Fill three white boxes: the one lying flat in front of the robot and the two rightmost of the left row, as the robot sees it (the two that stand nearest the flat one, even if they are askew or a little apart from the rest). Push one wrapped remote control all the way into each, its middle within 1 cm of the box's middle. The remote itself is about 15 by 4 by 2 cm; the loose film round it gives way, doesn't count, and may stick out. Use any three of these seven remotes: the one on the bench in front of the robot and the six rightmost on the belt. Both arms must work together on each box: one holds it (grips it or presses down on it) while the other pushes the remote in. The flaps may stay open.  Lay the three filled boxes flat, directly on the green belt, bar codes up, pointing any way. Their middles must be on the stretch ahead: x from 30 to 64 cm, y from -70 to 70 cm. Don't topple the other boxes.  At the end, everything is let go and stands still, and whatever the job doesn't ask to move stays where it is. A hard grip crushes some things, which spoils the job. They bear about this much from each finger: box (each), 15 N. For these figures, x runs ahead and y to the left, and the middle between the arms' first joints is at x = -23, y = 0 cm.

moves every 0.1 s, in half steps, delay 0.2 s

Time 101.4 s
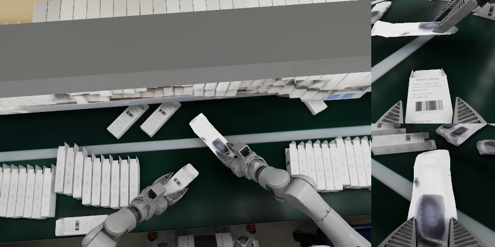C570 R531815338453572552574500567045e618758231 L489819308558564551566499425071e393725204

R529512450497478497500 L507500504502520501500
R535502442500470498500 L514504497500528500500
R529510452497478497500 L505502505502520501500
R524518438495478497500 L504498509504520501500e496502532
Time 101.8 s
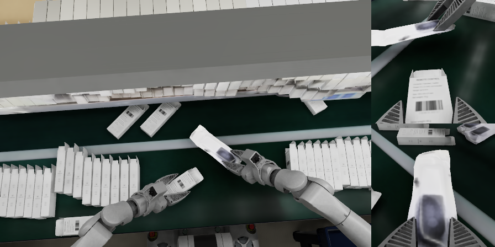C570 R538813330445572543560498580045e630745227 L492820306566564539552498415071e391724211

R533502442500470498500 L512504497500526500500e497508540
R524512447496478499500 L504500509502518501500
R525514444494480499500 L503496514505518503500
R534502444498472499500e503480470 L511502501502528501500
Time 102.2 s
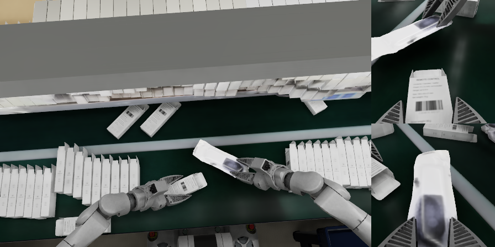C570 R543815319440573531546500589045e636734222 L494821306571564529539499408071e390725219

R523506453498480499500e501490477 L505498511504520501500
R520504462498482500500 L499492523506516501500e505520521
R524498463500478500500 L507500502502518500500e507526521
R524500465500480498500 L509498510502516500500
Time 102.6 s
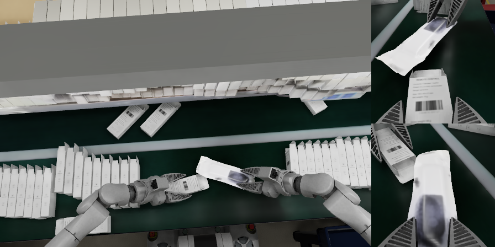C570 R547815310436574520530500595045e637731218 L496822304574564517524499403071e390727226

R514502474500488500500 L505496511502512501500
R506506482500480498500 L507496511502518501500
R502510483499472496500 L513502501502526500500
R500504498501478496500e502506534 L508496517504518499500
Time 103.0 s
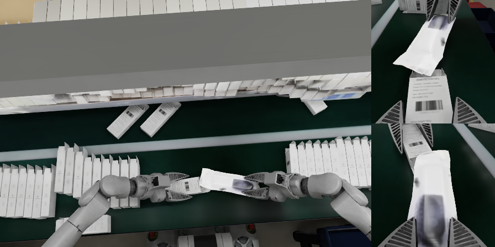C570 R550816303434574510517502599045e637729218 L498823303576565507511498401071e392731231

R497500511503488497500e497516523 L503496520504508499500
R493498522504496499500 L502500510
R492500518501496498500 L501502504502504500500
R492498516501496498500 L502504500
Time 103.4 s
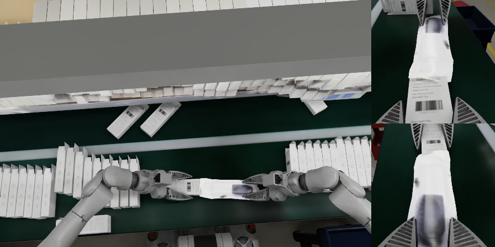C570 R550818301435576502505502600045e638730224 L499823305577564501503499400071e393734236

R492500518502496500500e493522514 L503504503500504500500
R494502516502496500500e488530511 L502506501
R494494526 L501502506502502500500
R498494519
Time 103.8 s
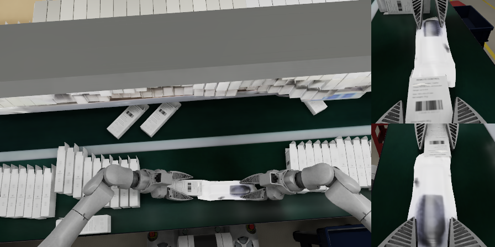C570 R547819302435576499501502600045e638731227 L500824304577564499500499400071e394735237

R500496510 Le498494507
R502498508 Le498492507
R502498508
R502498508
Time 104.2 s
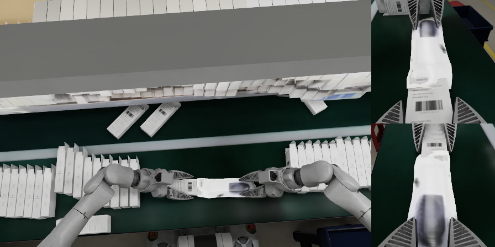C570 R547819303435576500501501600045e637733228 L500825304577564499499500400071e394735238

R501498506
R501498504
hold
hold
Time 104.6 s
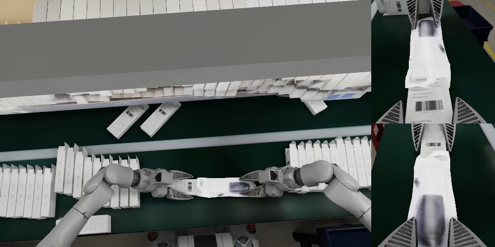C570 R547819304436577500502501600045e637733229 L500825305577564499499500400071e394735238

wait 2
R495506503500498500500
R491514504
R494512508502496500500
R491510506e485534498
R488512503e479542491
R483510504501500504500
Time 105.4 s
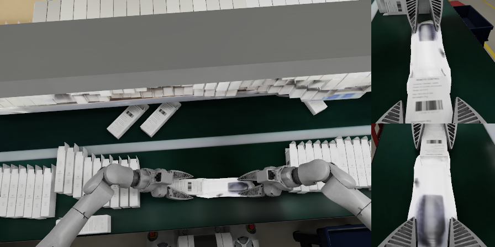C570 R546822304436577499499501600045e637734231 L500825305577564499499500400071e394735238

R488506503
R490502502
R483502498
R479502499e487520497
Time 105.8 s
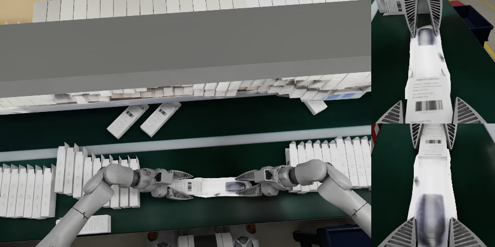C570 R544823305435576499499501600045e634739230 L500825305577564499499500400071e394735238

R480500501e487524497
R477500499
R477500497
R480500501500500502500
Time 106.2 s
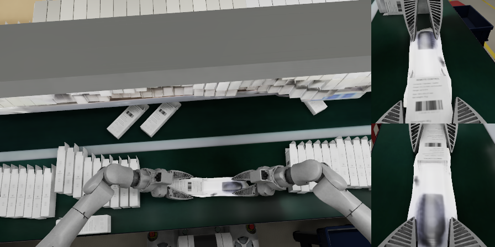C570 R540823304435576499499501600045e633742231 L500825305577564499499500400071e394735238

R480502503
R480504501
R480502503500500502500
R480500501
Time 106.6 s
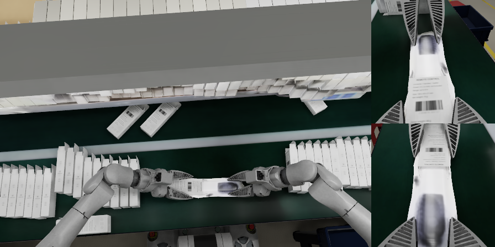C570 R536824304434575499500501600045e632744232 L500825305577564499499500400071e394735238

R480502503501500504500
R478502501
R480504503
R480502503502500501500
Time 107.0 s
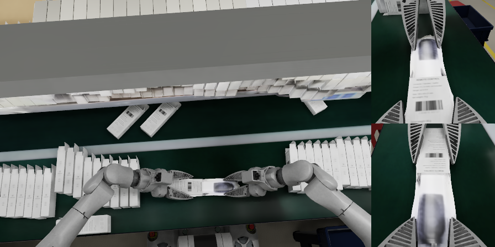C570 R532824304433574499500501600045e630746232 L500825305577564499499500400071e394735238

R480500501
R479502499
R478500501
R478500501
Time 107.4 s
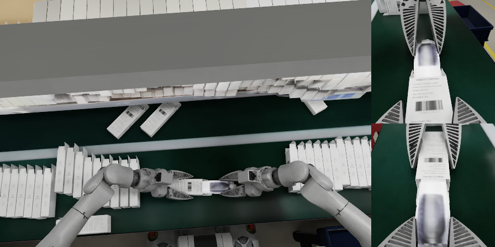C570 R528824304432573499500501600045e629748233 L500825305577564499499500400071e394735238

R478500501
R480500501500500502500
R484498502
R486500501
